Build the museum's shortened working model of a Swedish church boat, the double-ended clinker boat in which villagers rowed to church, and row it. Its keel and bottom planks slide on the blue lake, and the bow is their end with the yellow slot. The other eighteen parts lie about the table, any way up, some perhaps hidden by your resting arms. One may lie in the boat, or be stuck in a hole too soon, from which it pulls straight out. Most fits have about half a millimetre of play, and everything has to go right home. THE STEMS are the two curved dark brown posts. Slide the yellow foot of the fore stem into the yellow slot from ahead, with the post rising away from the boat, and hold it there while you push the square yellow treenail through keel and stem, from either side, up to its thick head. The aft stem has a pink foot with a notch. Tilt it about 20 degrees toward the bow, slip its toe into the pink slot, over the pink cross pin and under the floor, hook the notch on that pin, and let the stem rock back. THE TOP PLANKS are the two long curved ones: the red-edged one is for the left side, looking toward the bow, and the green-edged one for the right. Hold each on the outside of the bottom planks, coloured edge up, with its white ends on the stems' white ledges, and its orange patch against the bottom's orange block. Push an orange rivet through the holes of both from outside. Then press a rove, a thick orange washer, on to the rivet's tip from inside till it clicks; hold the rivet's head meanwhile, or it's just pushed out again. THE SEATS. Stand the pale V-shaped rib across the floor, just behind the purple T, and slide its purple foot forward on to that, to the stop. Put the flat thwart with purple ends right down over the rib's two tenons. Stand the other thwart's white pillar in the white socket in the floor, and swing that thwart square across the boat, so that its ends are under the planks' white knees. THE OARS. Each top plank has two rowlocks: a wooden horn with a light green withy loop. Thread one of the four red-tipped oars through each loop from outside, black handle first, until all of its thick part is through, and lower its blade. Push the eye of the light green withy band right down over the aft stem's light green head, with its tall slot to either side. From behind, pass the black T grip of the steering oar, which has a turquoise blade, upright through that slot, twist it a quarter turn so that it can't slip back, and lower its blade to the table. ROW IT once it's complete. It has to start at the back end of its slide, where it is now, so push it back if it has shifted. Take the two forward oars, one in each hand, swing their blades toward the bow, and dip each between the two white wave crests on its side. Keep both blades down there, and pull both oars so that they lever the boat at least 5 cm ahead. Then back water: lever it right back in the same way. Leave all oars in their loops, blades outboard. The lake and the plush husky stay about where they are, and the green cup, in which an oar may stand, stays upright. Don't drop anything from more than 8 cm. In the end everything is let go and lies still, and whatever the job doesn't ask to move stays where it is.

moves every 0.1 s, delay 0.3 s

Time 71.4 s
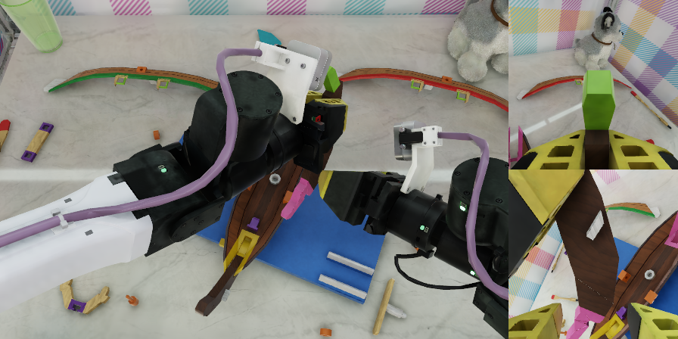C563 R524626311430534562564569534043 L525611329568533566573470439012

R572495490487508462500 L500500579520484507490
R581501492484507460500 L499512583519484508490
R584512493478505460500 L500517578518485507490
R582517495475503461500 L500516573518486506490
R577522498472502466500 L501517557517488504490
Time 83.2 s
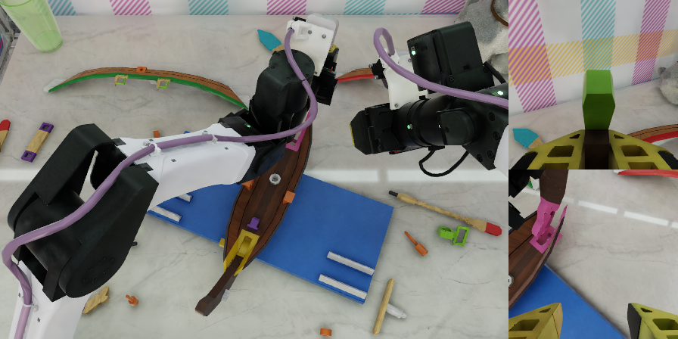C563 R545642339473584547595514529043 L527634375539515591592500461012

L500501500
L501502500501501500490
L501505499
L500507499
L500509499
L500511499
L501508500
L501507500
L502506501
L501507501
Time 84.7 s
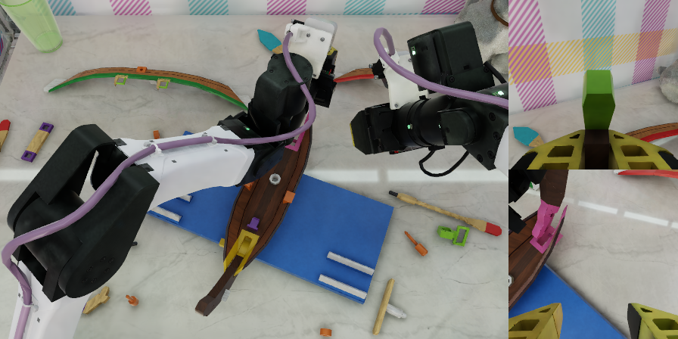C563 R545642339473584547595514529043 L527634374539515591592500461012

L501512500
L502513500498500502490
L502511500498500502490
L502508500
L501503500
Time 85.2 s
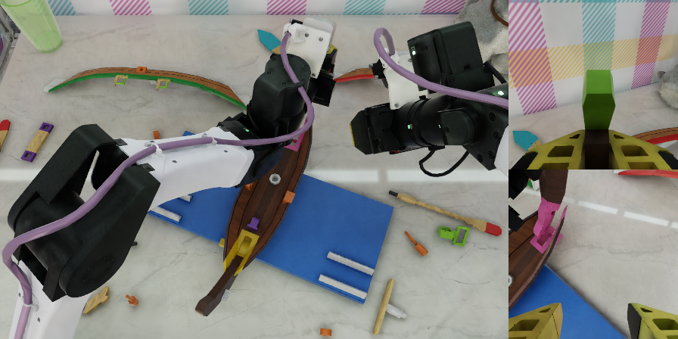C563 R545642339473584547595514529043 L527634374539513591592499461012

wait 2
L501501499
L501503500
L501505500
L501507500
L501508499
L500507499
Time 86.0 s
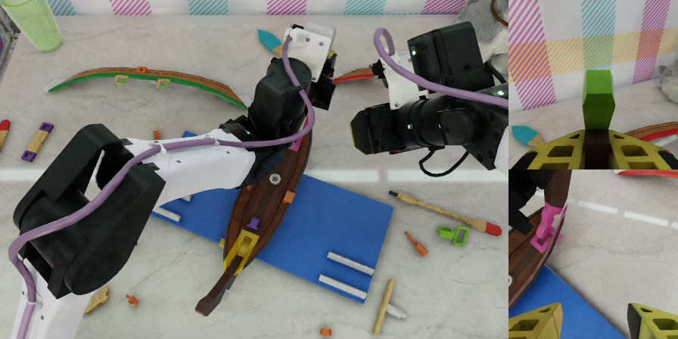C563 R545642339473584547595514529043 L527637375539514591592500461012

L499506499
L499506500
L499509499
L499511499499500500490
L499512499
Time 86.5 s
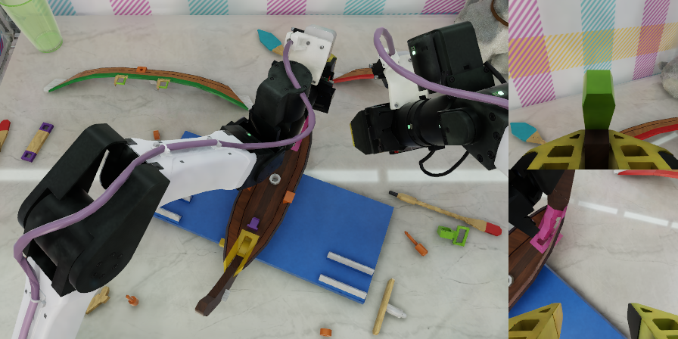C563 R545642339473584547595514529043 L527639375539515591592500460012

L498512499
L499512498
L500512498
L500512498
L500512498
L499512498
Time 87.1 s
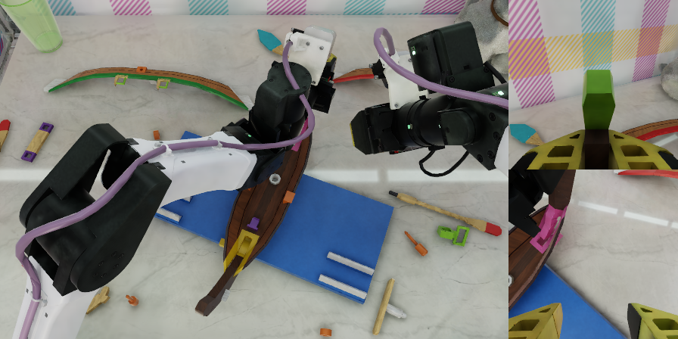C563 R545642339473584547595514529043 L527639375539514591592500460012

L499510499
L499502499
L499495500
L499495500
L499496500
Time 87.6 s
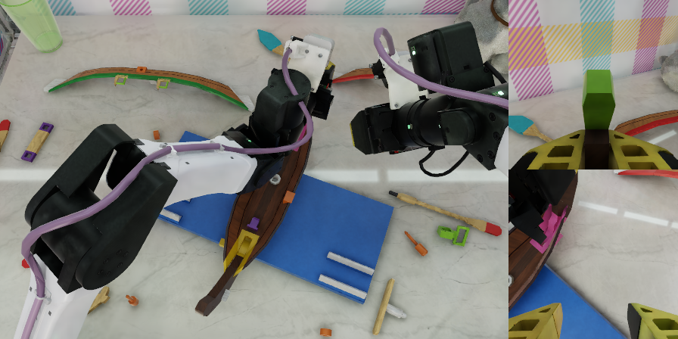C563 R545642339473584547595514529043 L527643374540516590592500460012

L499496500
L500496500
L500496500
L500496500
L500496500
L500496500
L500496500
L500496500
L500496500
L500497500
L500496500
L500497500
L500496500
L499496496502500499490
L498496493
L496498490
L495499489
L494499490
L494498491
L494498493
L495501492
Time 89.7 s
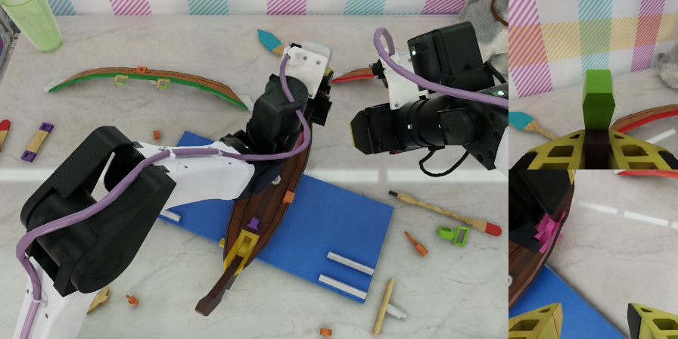C563 R545642339473584547595514529043 L526644372540516590591500459012

L495503492
L494505491499498501490
L495506492
L496506494498498501490
L497506496498498501490
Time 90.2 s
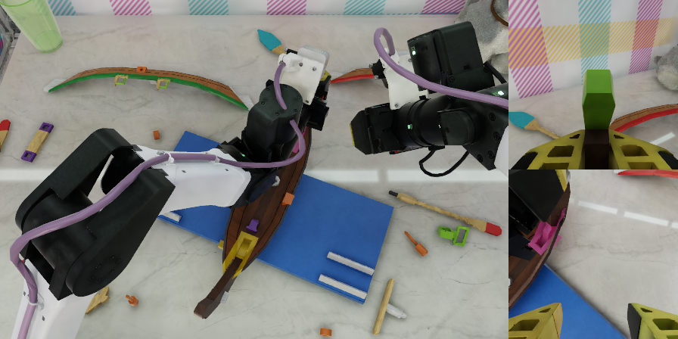C563 R545642339473584547595514529043 L525643369541513590591499459012

L497506496
L497506496
L497505496
L497505497
L498503499
L499502500
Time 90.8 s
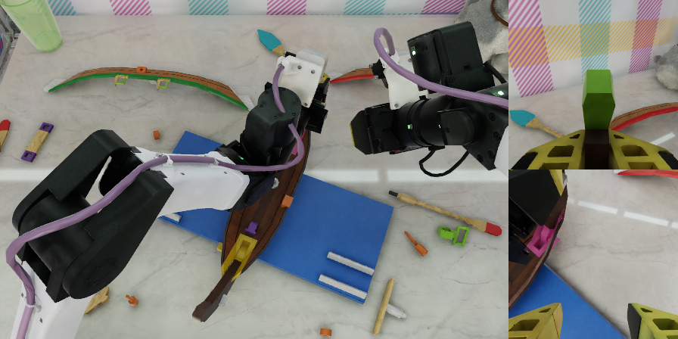C563 R545642339473584547595514529043 L525644368541514590591500459012

hold
hold
L500501504499500501490
L501501507
L502499510
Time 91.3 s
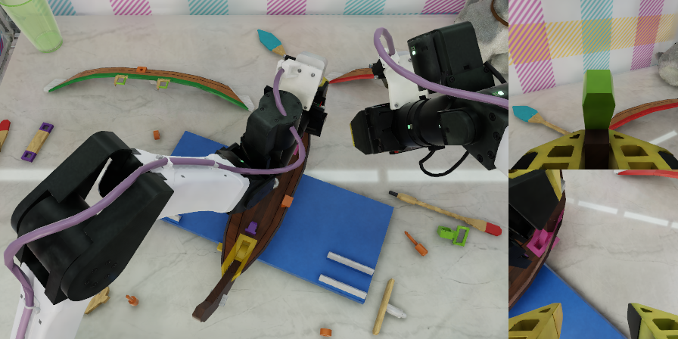C563 R545642339473584547595514529043 L524644368539515591592500460012

L503497512
L505495512
L506491514
L506487516502500498490
L506486515503500497490
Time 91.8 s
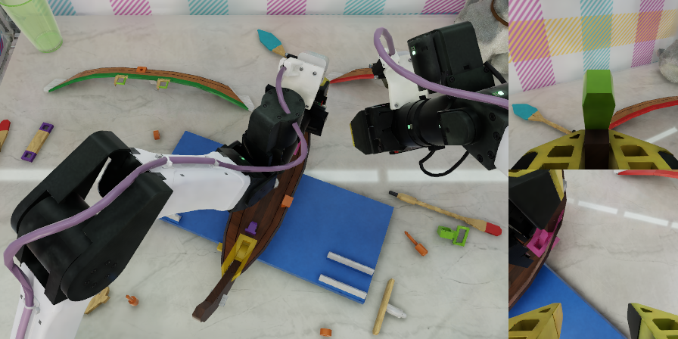C563 R545642339473584547595514529043 L525645368539517590592501460012

L505488513504500496490
L504488512504500496490
L504488512505500495490
L504487512505500495490
L503487512505500495490
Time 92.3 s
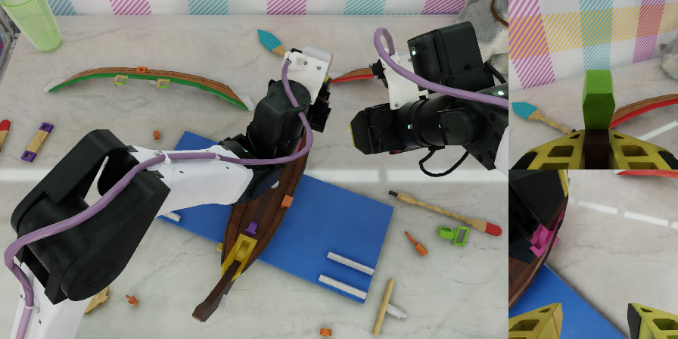C563 R545642339473584547595514529043 L526645369538521590592502460012

L503489510504501496490
L502491506504501496490
L502496503503501498490
L502501501
L502502500
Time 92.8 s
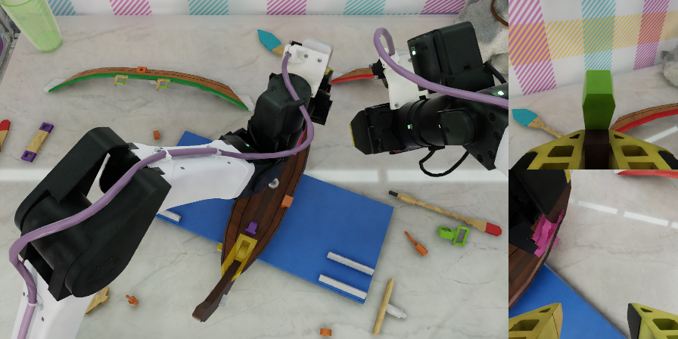C563 R545642339473584547595514529043 L526642372538518591592500461012

L501502499
hold
hold
hold
L500501495
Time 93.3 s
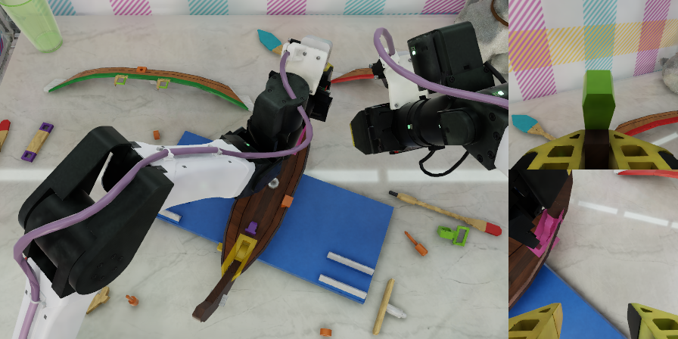C563 R545642339473584547595514529043 L526642373538515591592500461012

L499501492500501499490
L498503488
L497505485
L496506483
L495505484
L494506485
L495509484497500503490
L495512483496500504490
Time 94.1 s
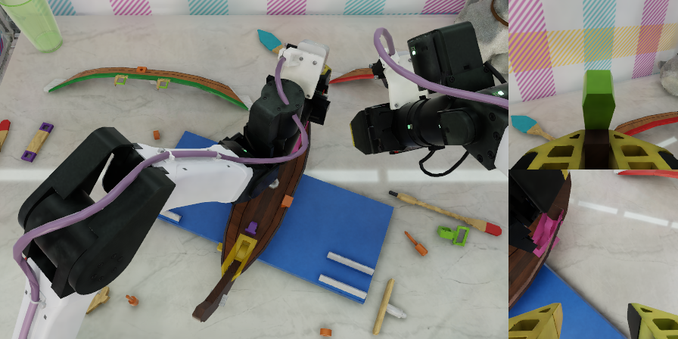C563 R545642339473584547595514529043 L525642371539512591592498461012

L495513483495500504490
L496513484494500505490
L496512487494500505490
L497511488495500504490
L497510488495500504490
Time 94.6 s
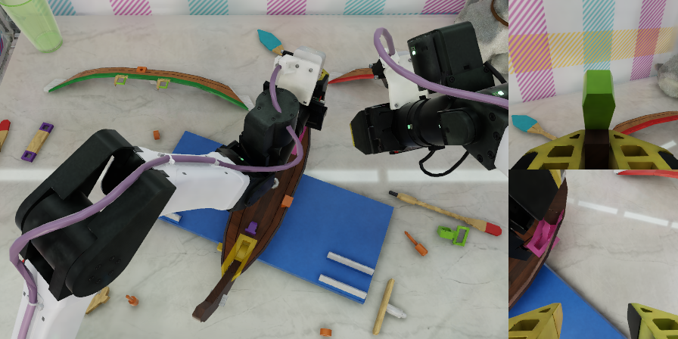C563 R545642339473584547595514529043 L524642369540510591592498460012

L497510488495500504490
L497510489495500504490
L498508492495500504490
L498504495497499503490
L498501498
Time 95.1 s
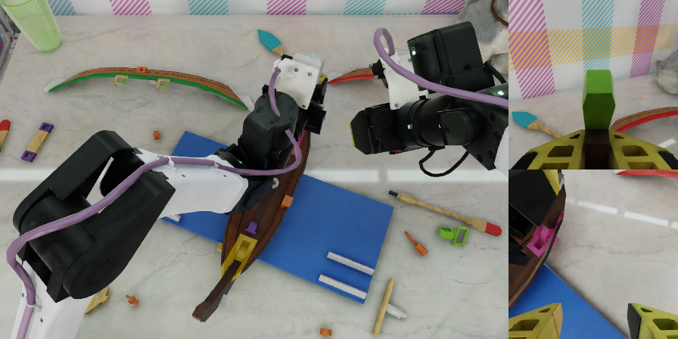C563 R545642339473584547595514529043 L524643368540511591592498460012

L498500499
L499498500
L499498500
hold
hold
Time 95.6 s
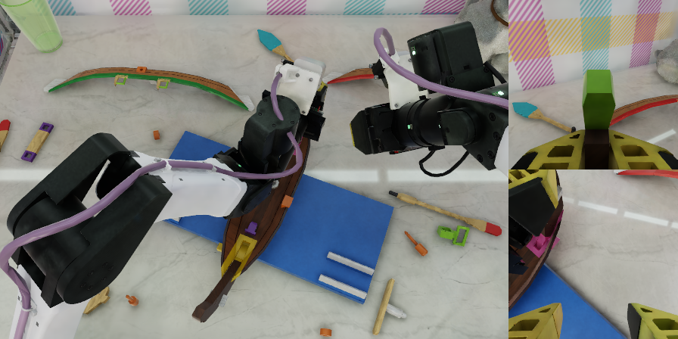C563 R545642339473584547595514529043 L524645366540515590591500460012

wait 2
L500507502497500501490
L500515504493500503490
L500520507489500505490
L501524510486500506490
L501525511484500507490
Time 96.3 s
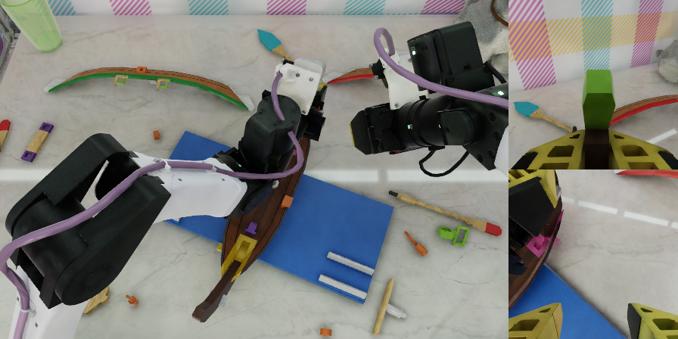C563 R545642339473584547595514529043 L524645366539516591592500460012

L502526510484501506490
L503527509484501506490
L504526509484502506490
L504527510484502506490
L503528510483502506490
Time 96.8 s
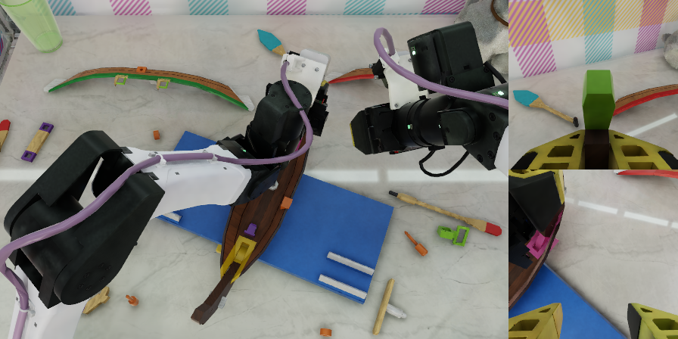C563 R545642339473584547595514529043 L524647368537528589592501462012

L504528511484502506490
L504528511485501505490
L503525509488501503490
L504519510491501501490
L505514513493501500490
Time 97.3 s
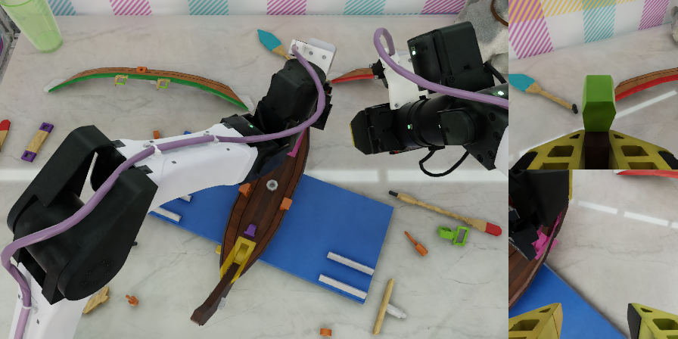C563 R545642339473584547595514529043 L525650370534542584592502461012

L505513512495501500490
L504511511497501498490
L503510510498501497490
L504509510498501497490
L503509510498501497490
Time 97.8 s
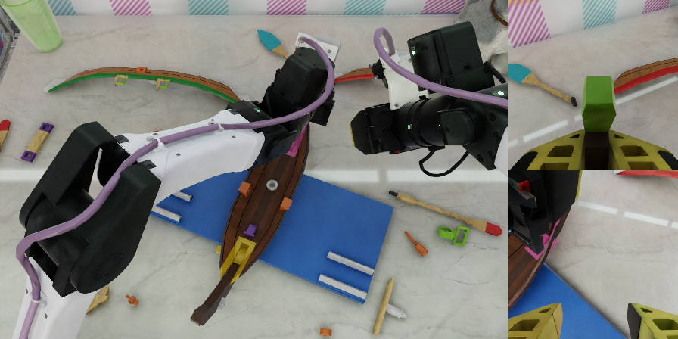C563 R545642339473584547595514529043 L526652372532551580592503461012

L503509510498501497490
L503508508
L503506507
L502506506
L502506503
L501505502
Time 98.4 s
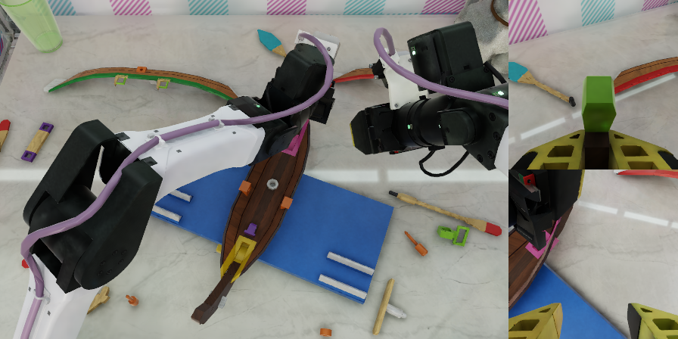C563 R545642339473584547595514529043 L527653372533553578592502460012

L501505501
L501505501
L500504501
L500504501
L500504501
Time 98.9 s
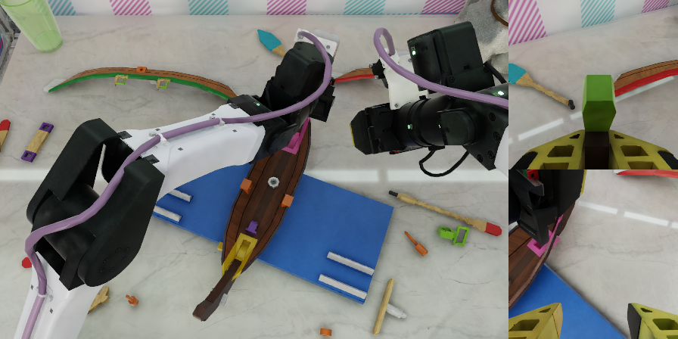C563 R545642339473584547595514529043 L527653374534552578592500460012

L500504500
L500503500
L500503499
L500503499
L500503499
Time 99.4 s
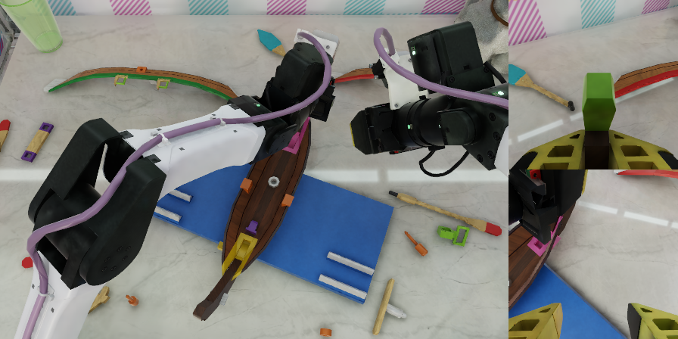C563 R545642339473584547595514529043 L527654374534551579592500460012

L500503499
L500501499
L500500500
L500500500500500500515
L500500500500500500515
L500499499500500500512
L500494498
L501490498
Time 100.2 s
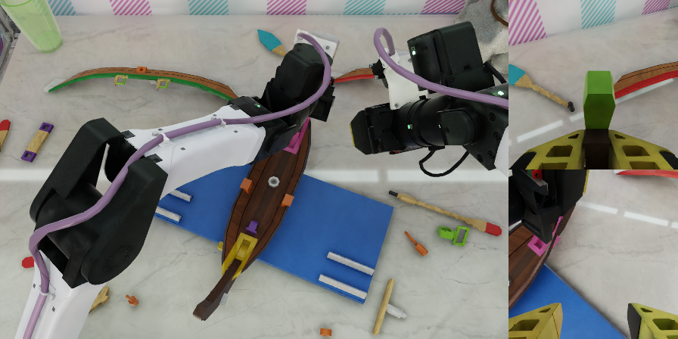C563 R545642339473584547595514529043 L527655375534551579592500461019

L500490498
L500490498
L500490498
L500490498
L500491498
L500491498
L500491499
L500490499
L500493499
L500498499
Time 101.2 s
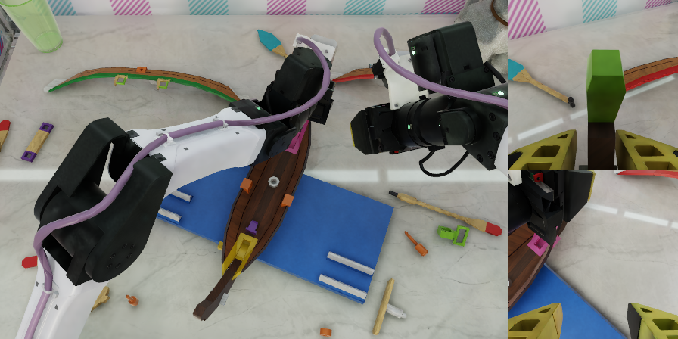C563 R545642339473584547595514529043 L527657375534552579592500461025

L500503499
L500505500
L499505500
L499505500
L500504500
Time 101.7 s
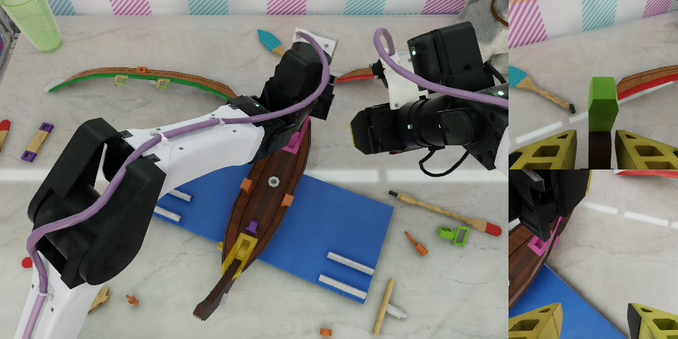C563 R545642339473584547595514529043 L527653375534550579592499461025

L500504499
L500503500
L500503500
L500502500
L500503500
L500502500
L500502500
L500502500
L500502500
L500502500
L500502500
R512495502499506498500 L499498493
R524488503498511497500 L497493486
R542489516499517496500 L495490482
R558490531502522495500 L496478482
R569501543503525495500 L501471488504500497500
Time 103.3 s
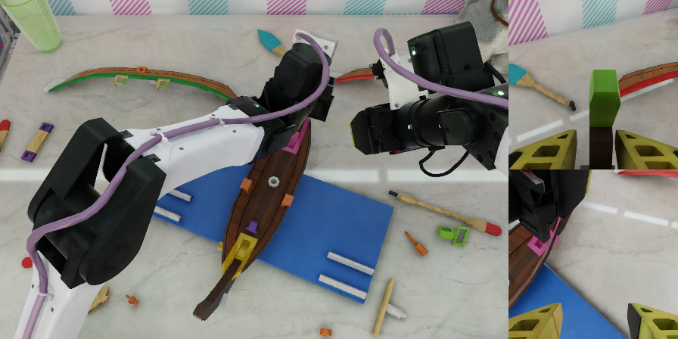C563 R545643338474585547595514528043 L526655374533552579592500461025

R572514547501525494500 L502472494504500497500
R570527550500524494500 L502479498504499497500
R568529552501524494500 L500485499503499498500
R563528552502523495500 L501486499503499498500
R560527552503522495500 L501485500503499498500
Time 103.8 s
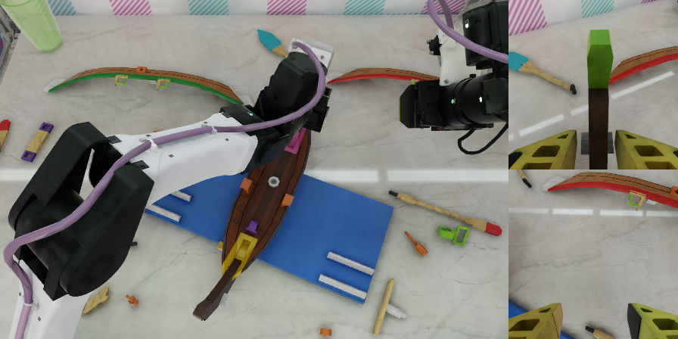C563 R568643348491586550600509503043 L524654369534554577591501460025

R550526546503519496500 L501485500503499498500
R541527539503517496500 L501487500503499498500
R528522528502513497500 L500492501
R519518522502509497500 L500497501
R514510516502507498500
